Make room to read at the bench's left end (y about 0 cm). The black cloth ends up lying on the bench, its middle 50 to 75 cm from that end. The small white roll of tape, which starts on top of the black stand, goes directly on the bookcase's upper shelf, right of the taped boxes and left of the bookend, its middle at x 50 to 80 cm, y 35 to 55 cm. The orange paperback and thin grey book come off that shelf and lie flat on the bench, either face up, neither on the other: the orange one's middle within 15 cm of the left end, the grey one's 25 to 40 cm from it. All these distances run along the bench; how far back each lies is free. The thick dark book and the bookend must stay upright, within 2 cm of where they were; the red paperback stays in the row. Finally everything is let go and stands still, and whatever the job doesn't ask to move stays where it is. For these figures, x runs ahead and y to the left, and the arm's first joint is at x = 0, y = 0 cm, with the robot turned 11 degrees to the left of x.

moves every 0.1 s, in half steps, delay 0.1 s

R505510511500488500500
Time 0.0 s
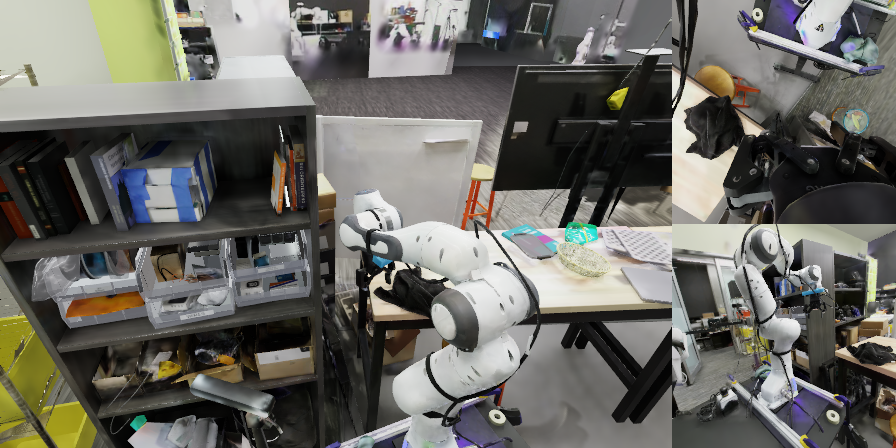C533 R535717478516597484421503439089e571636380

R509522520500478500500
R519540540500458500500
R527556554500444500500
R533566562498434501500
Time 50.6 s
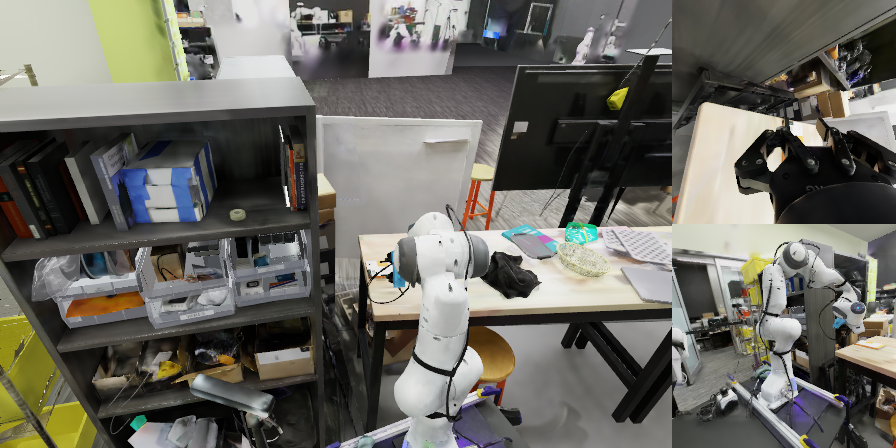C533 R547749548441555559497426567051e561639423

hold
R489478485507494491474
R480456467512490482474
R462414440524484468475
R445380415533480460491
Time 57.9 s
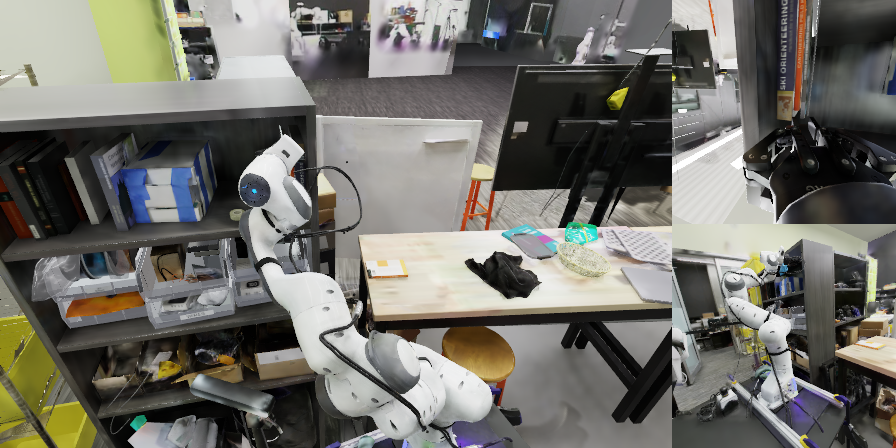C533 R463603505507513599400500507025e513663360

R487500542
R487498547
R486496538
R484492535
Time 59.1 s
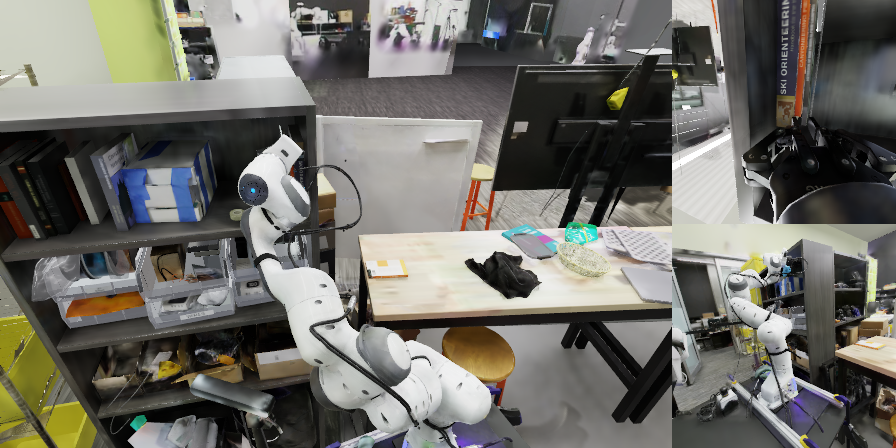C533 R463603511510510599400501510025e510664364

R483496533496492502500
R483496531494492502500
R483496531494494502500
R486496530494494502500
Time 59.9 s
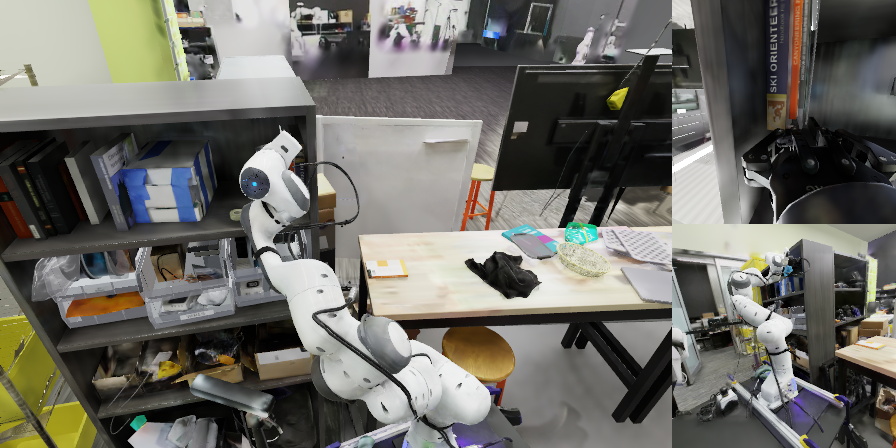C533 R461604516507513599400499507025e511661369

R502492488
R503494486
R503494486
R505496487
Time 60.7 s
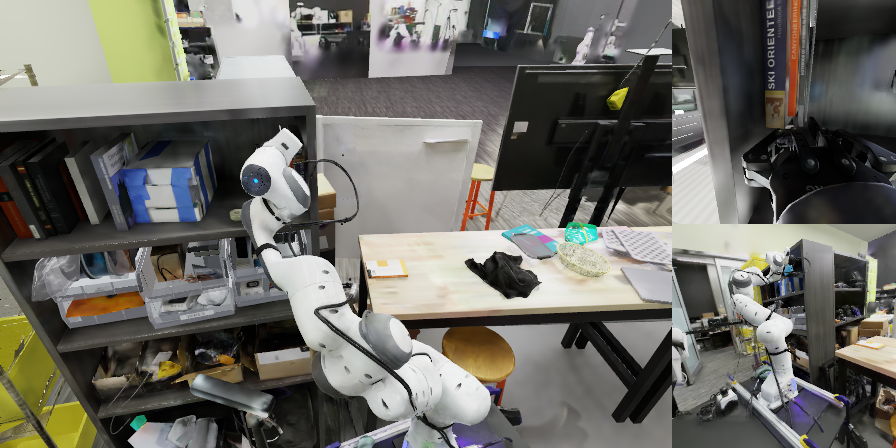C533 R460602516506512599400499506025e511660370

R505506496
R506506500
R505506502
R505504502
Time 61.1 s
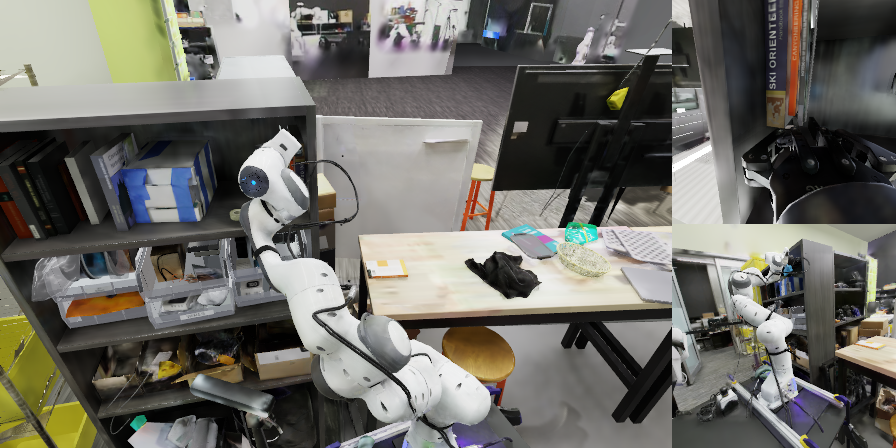C533 R461602515507512599400500507025e511661369

hold
hold
hold
hold
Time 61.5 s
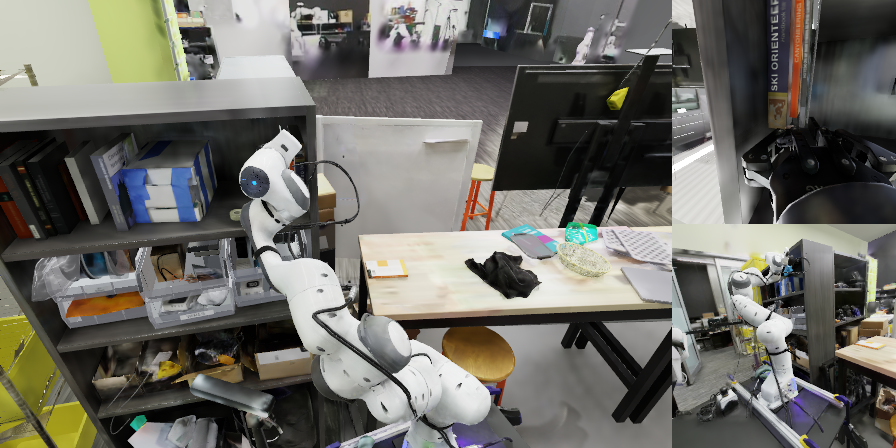C533 R461603515507512599400500507025e511661369

hold
hold
R499498503500498500476
R499498503500498500476
R499498503500498500477
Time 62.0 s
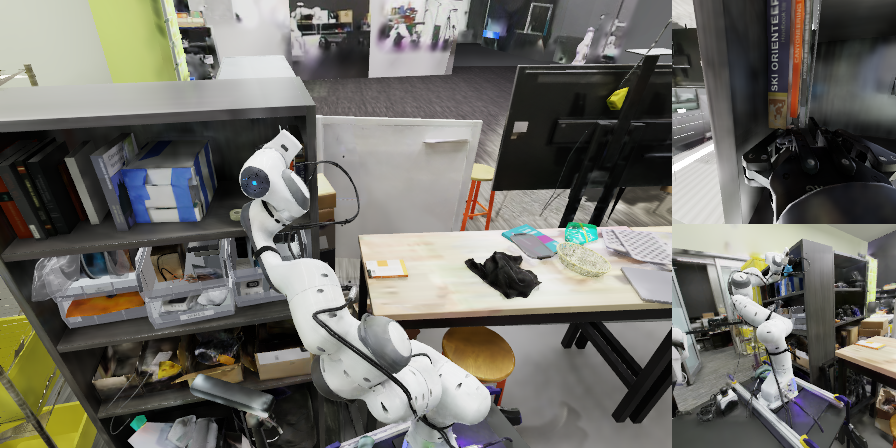C533 R461603515507512599400500507018e511661368

R498500501500498500488
R499500503500500500489
R499500503498500501489
hold
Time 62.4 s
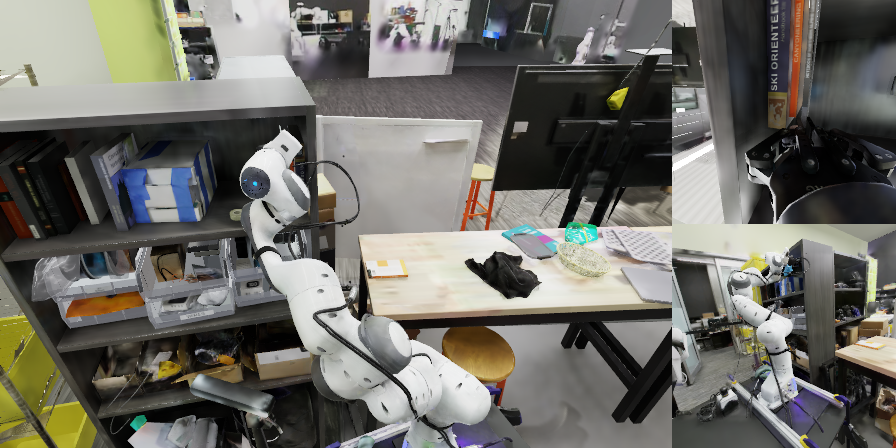C533 R461603515507512599400500507012e511661368

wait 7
R502496488498496501490
R505492472500494500490
R508490458500490500490
R509486444500488500490
R512486436500484500490
R514486436503484501490
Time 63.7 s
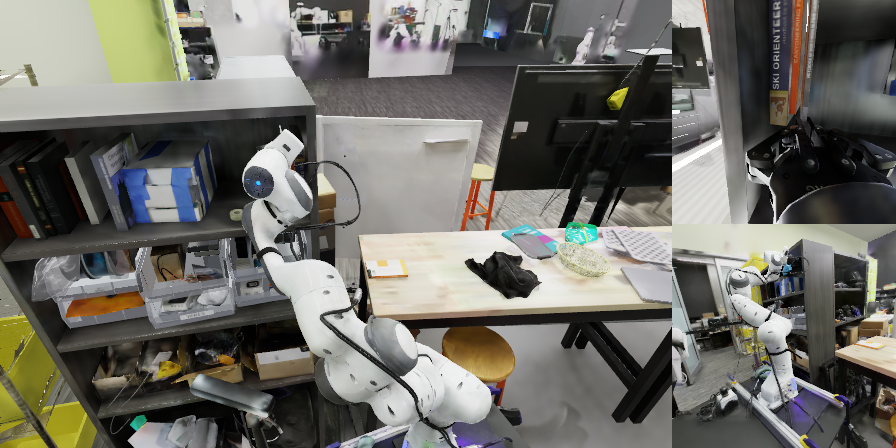C533 R461602511503513599400500503011e514660365

R517486428503478501490
R521486420504474500490
R524488407504472500491
R527490398504472500491
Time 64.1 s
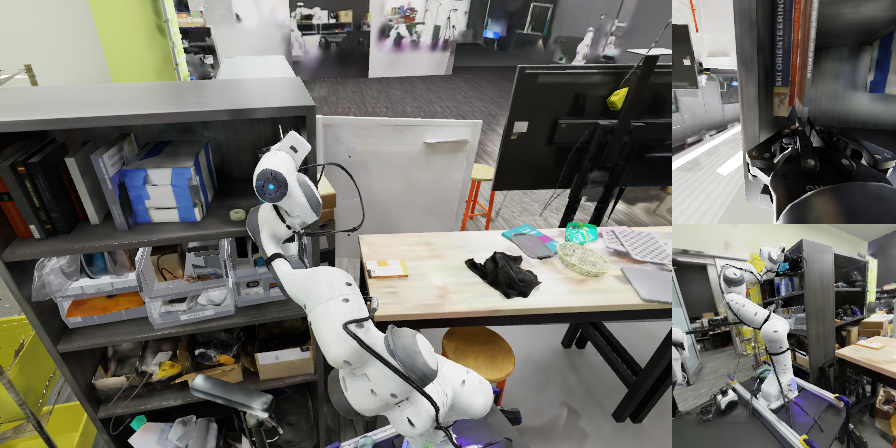C533 R463600500493514599400501492009e523658356

R530490379505478502491
R529488362505484502492
R533484345503486503492
R534482334501488502491
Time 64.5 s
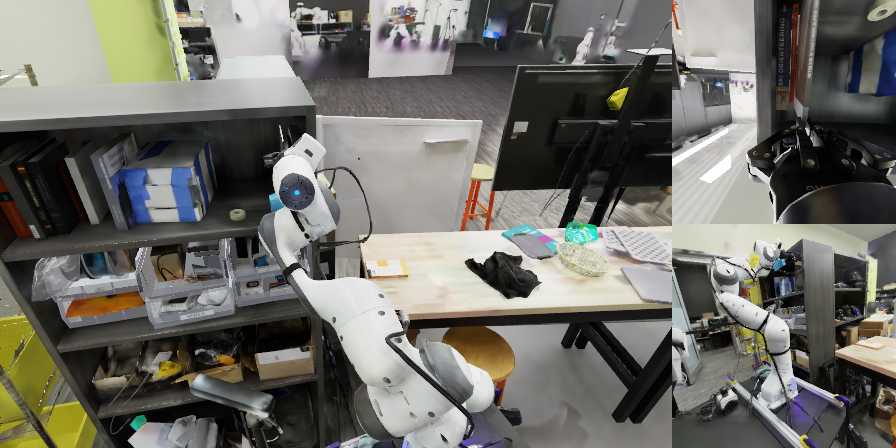C533 R466599487483516597401500483009e534658347

R535478336498484501492
R537476346494482500492
R535478371493480499492
R531480392493480499492
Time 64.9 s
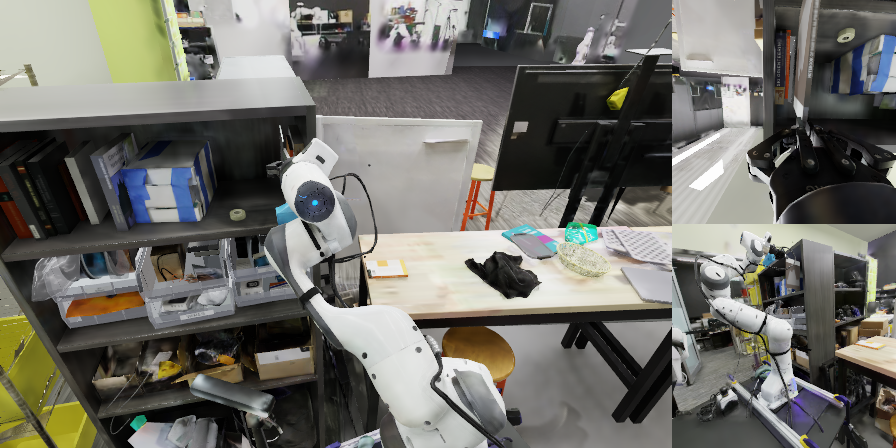C533 R471596465477521595403500476009e545662337

R519480416496484500492
R512480434498486501492
R505482455501490502492
R500484470503494501492
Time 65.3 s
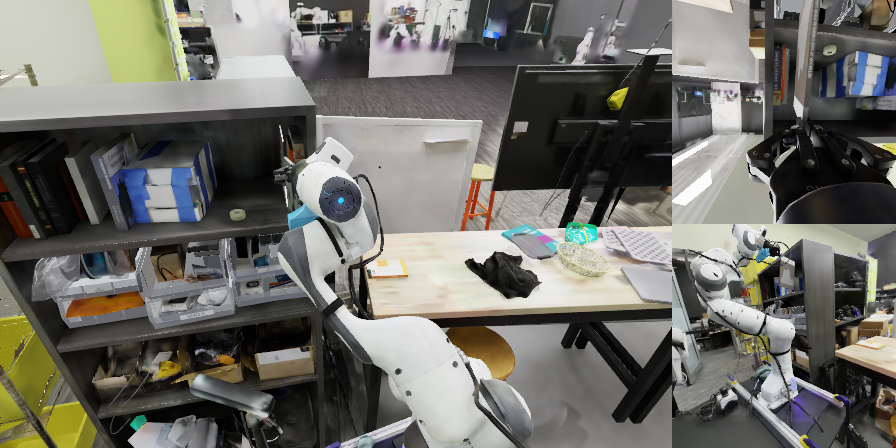C533 R475595454470526592405500469009e554663334

R500486478
R499486481
R499486483505496502492
R497486482505496502492
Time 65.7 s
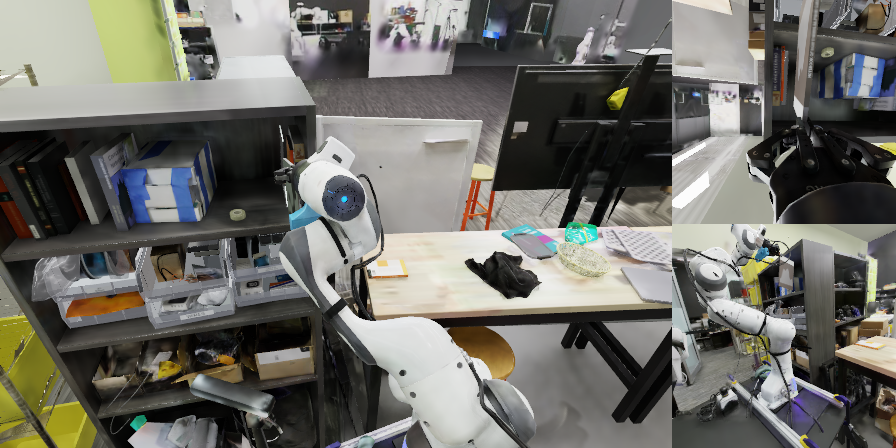C533 R475595453469527591405500468009e555663333

R500486485505498502492
R502488488
R503492497
R503496503
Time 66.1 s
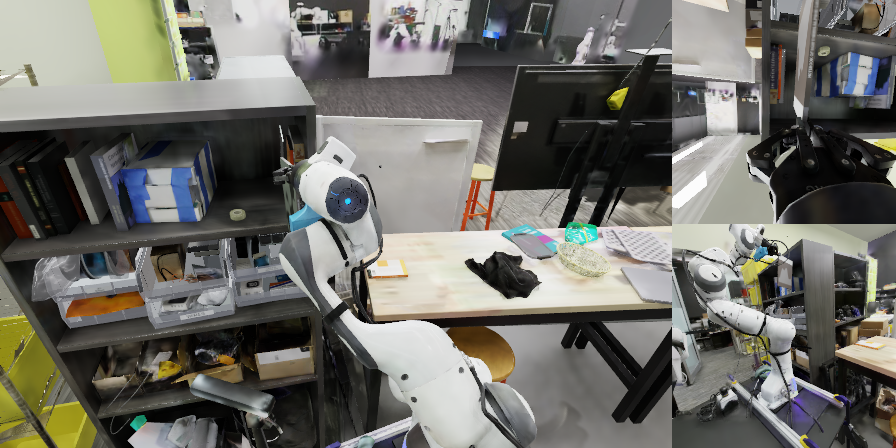C533 R474594450467525591406500466009e555664333

R503498507
R501500508
R500500504
hold
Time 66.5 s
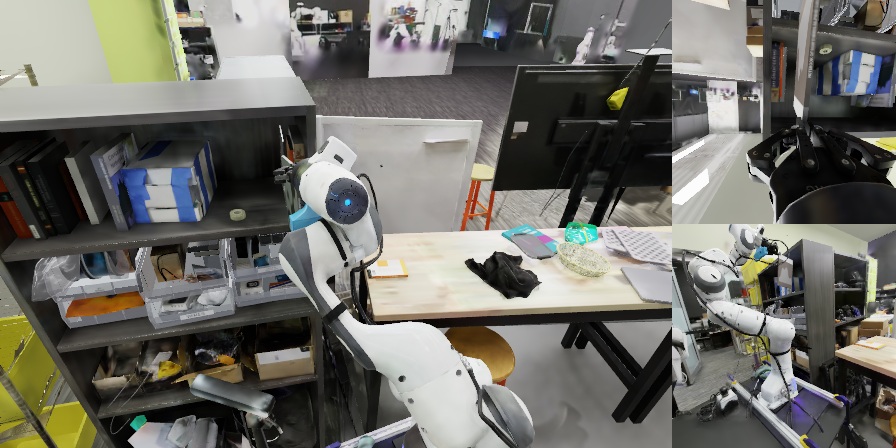C533 R475593451468524592406500467009e554665332

R497504499
R497504499
R497504499
R497504499
R497504499
R526518504494506507492
R555532512488512514492
R604554519482522525492
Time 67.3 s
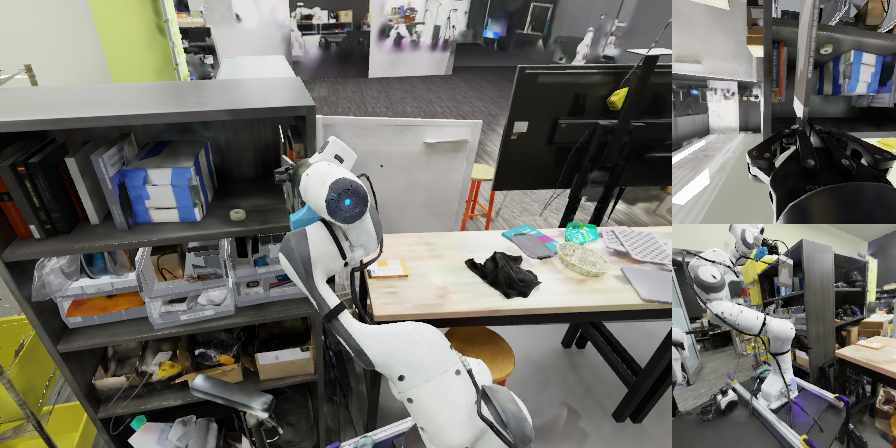C533 R476594452469525592405499468009e554666332

R642572523475530534492
R663586527471536538492
R668594529469538541492
R663600542469540541492
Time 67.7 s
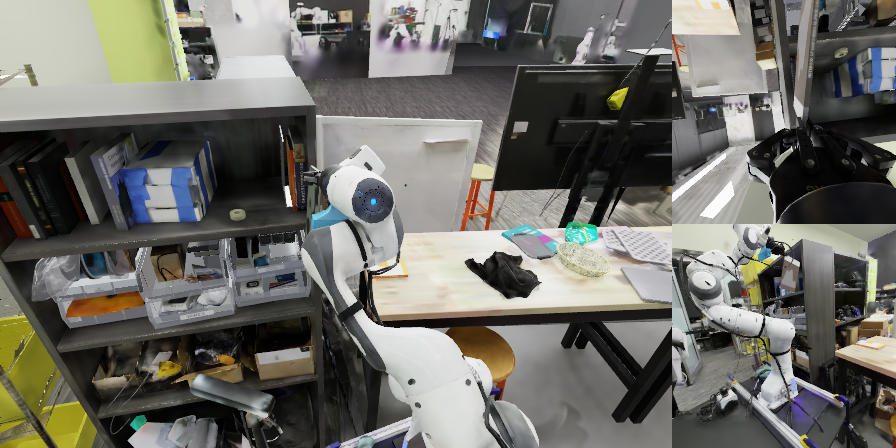C533 R497604457477533592403481482009e555670328

R653602555469540541492
R641604573471540540492
R633602585471540538492
R623602598471540538492
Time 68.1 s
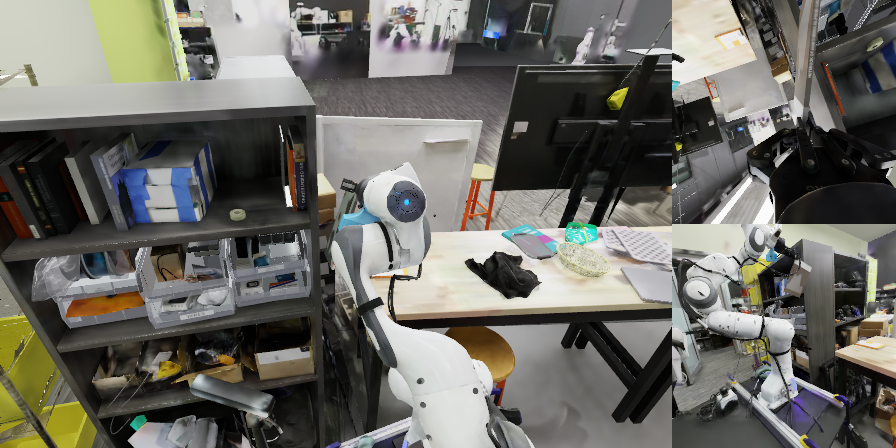C533 R517616466485541590407464501009e554674326

R616598605472538538492
R608594613472536538492
R602592620472534538492
R601592622472532538492
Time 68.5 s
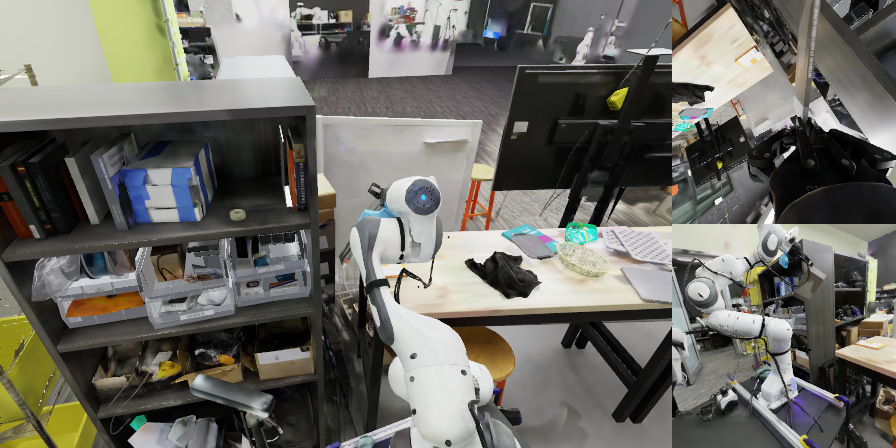C533 R536632480493551586416451523009e548672329

R601594622472532538492
R602596618475530539492
R600600614477528538492e512412582
R599604608481526536492e523416581
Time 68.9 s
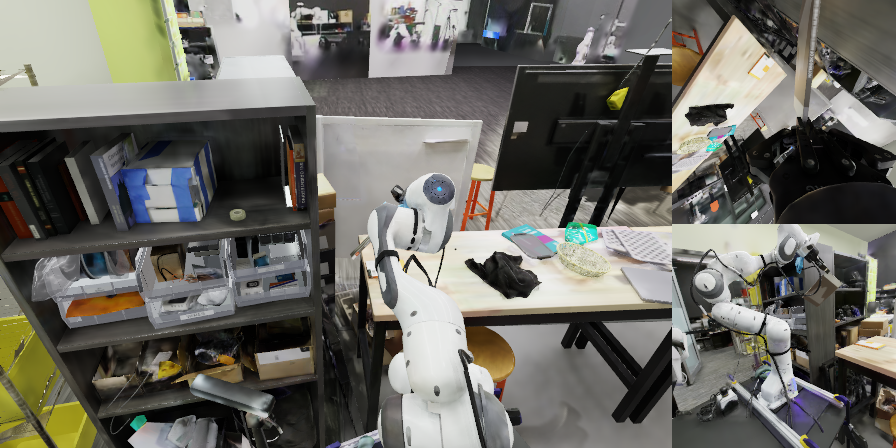C533 R553647496497559580430441541009e545662337

R595608603482524534492
R595612597483520533492
R594614595485520532492
R596618590489518531492
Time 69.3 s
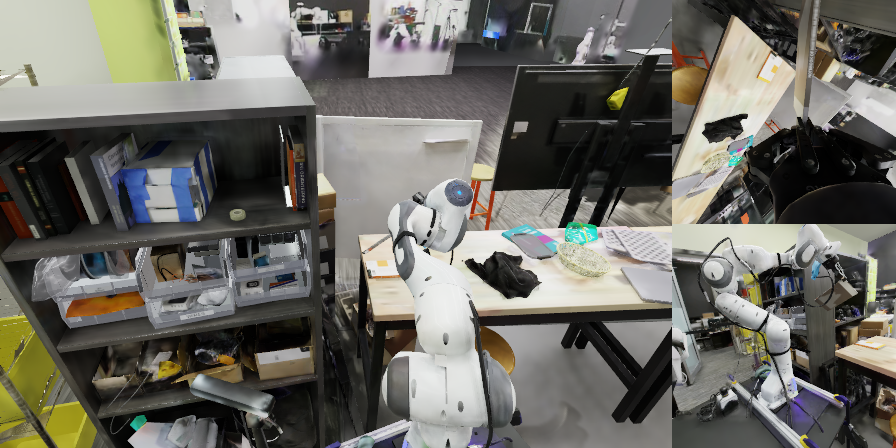C533 R571663510497564577445435553009e548652348

R595620588490514528492
R596624583493510525492
R590626581495508524492
R586628581497506523492
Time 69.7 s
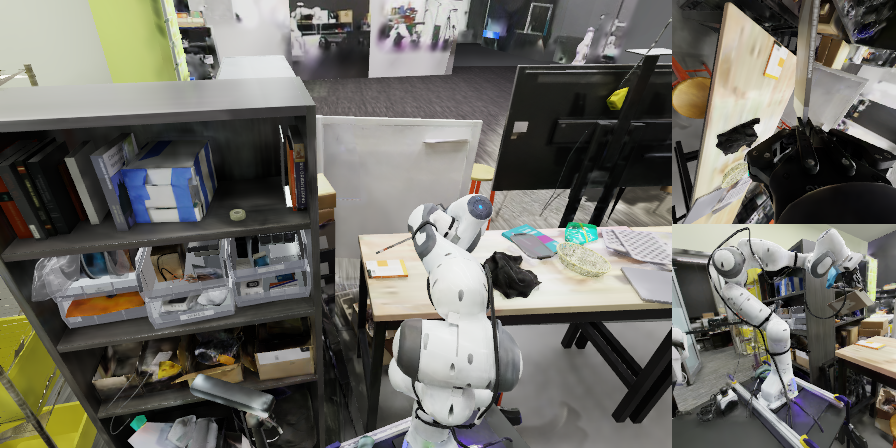C533 R590681520497565576461429559009e554643360

R582630581499504522492
R579632580500502522492
R580632582500502522492
R579626586501500519492
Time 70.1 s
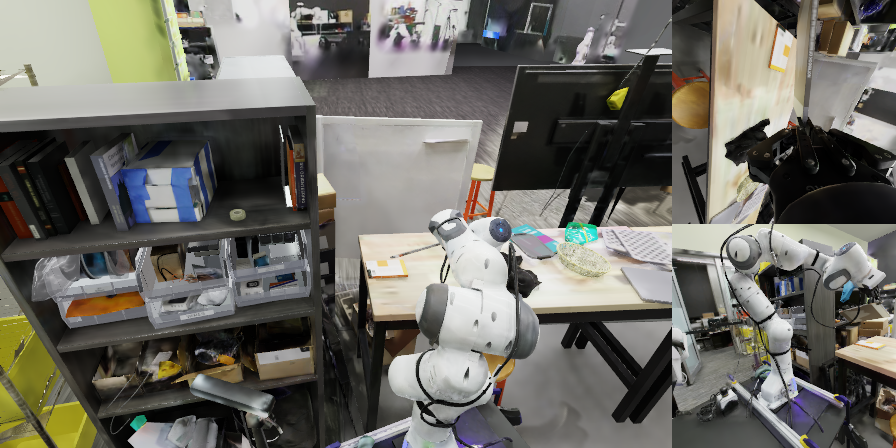C533 R608701527494563577474425560009e566637375

R583618593501500519492
R585612599502500516492
R587610604502500516492
R582604607504500514492
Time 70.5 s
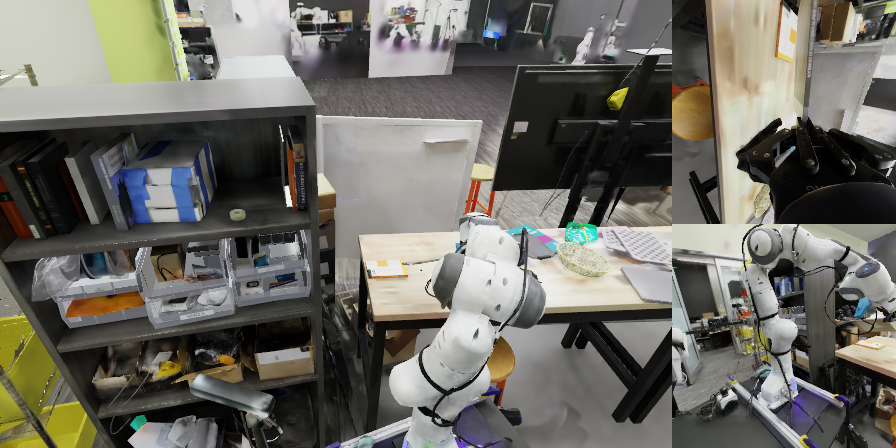C533 R625722532492561579486421560009e576635394

R579600606503498512492
R561594600502496510492
R548588595501494508492
R531576585503492507492
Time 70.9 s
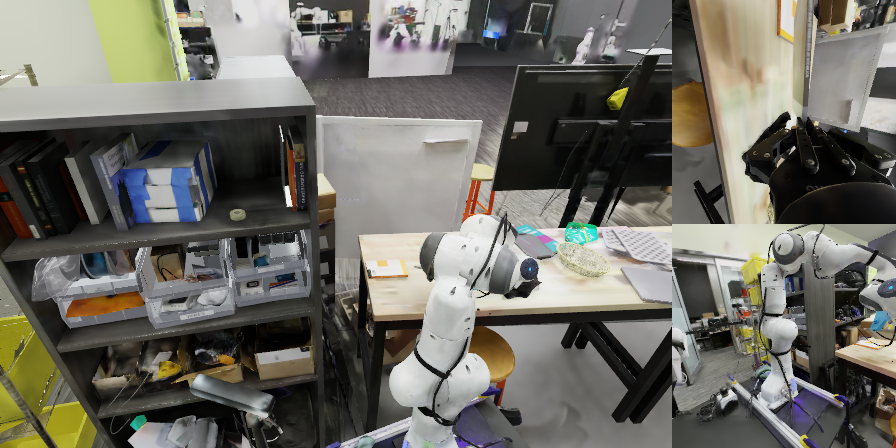C533 R640737539491559580495419559009e574638419

R518566575503492507491
R503556570503490507491
R493552566504490505491
R483552563504488505491
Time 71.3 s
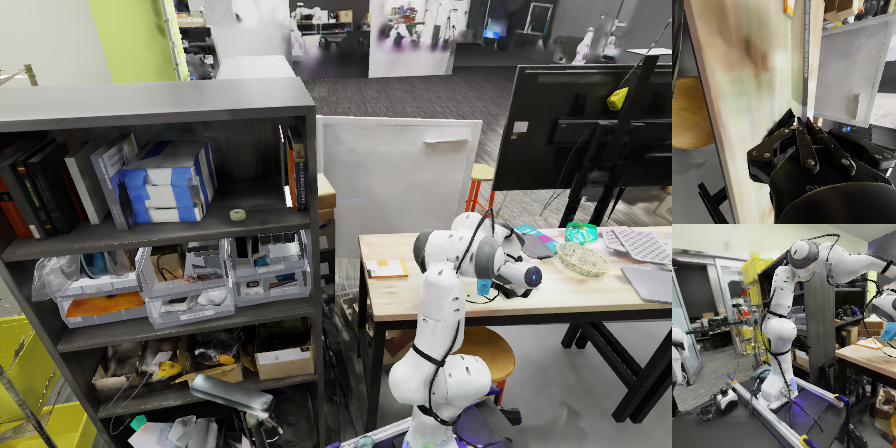C533 R649748544492559580499419559009e574645435

R476556562504488505491
R474560561504486505491
R471562560504486505491
R470556558504486505491
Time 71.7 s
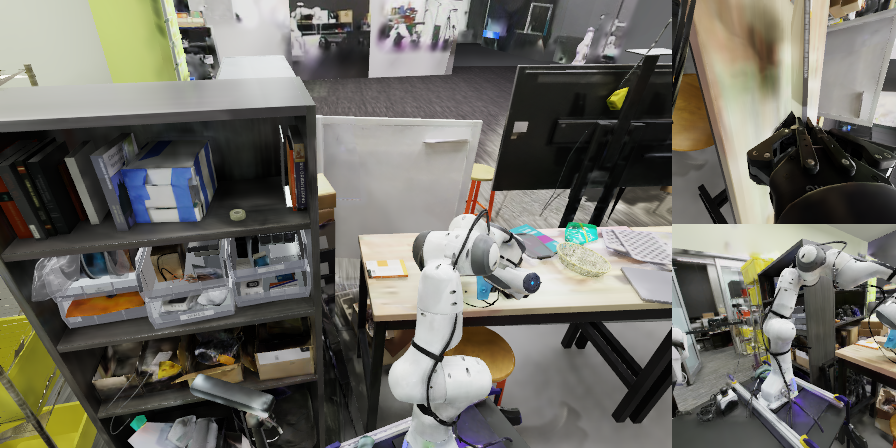C533 R651757547493559581499419559009e576650443

R469552556504486505491e498548557
R465532551504486505491e494536544
R463522546503486503491
R461516540501486502492
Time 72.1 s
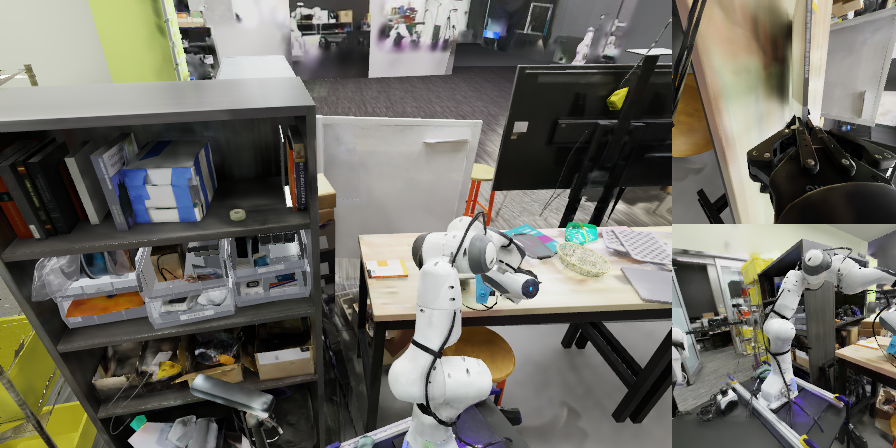C533 R652762549492558581500418558009e577654448

R459510537501486502492
R459510537501486502492
R458510535501486502492
R463510531501488502492
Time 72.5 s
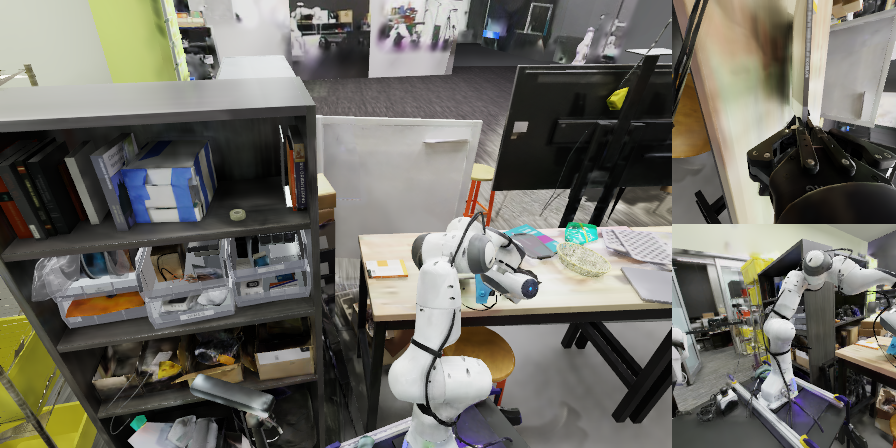C533 R651763550491557582499418557009e576655449

R473510522498492501492
R485506511
R494504502
R500502496
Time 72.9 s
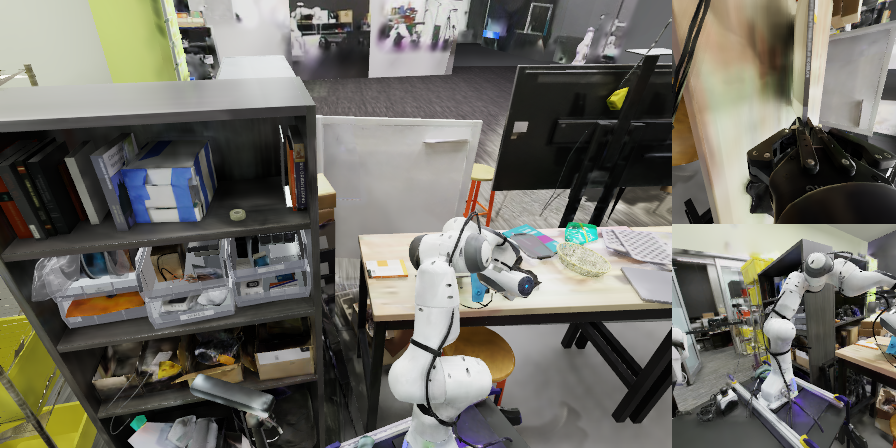C533 R647764555487557581496418557009e575657451

R501500493
R501500493
R501500493
R501500493
R501500493
R502498495
